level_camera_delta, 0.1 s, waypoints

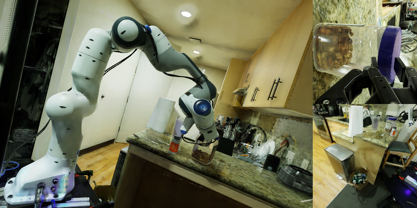R 344 162 930, 45 43 79, 22 -90 36, 32. Camera 330, 3 8 100, 96 -29 0

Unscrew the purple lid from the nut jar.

R505501503500504500501
